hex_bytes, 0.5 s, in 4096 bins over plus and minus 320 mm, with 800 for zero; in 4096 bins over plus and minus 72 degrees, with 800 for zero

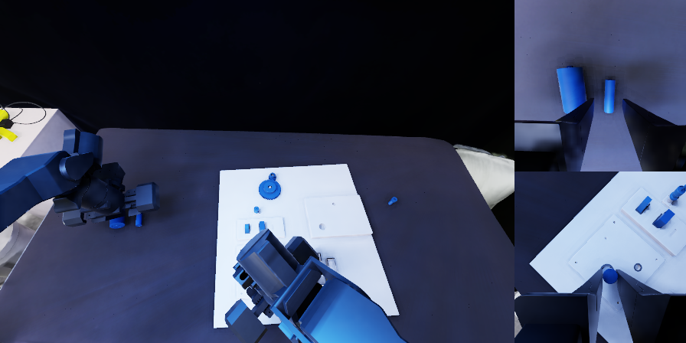R 8 488 60, -30 91 28, 69 1 72, 13. L -318 501 212, -4 98 17, 98 0 21, 33. Camera 548, -1 84 55, 100 1 0

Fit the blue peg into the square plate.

7F5800822800800800FFF8008008008008008009DE
